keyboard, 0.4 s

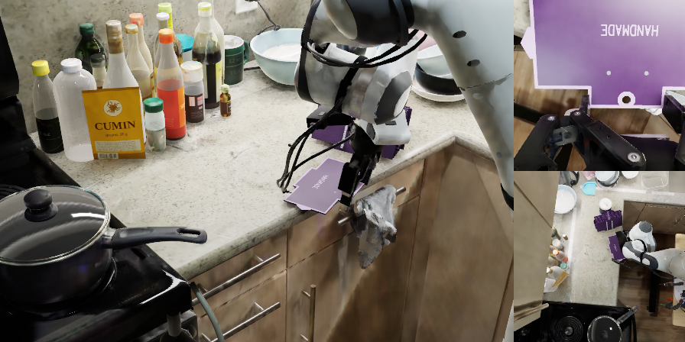R 189 757 1116, -13 99 8, 52 0 86, 79. Camera 764, 0 54 84, 100 0 0

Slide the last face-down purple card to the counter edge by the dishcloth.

> d1 f1 z10
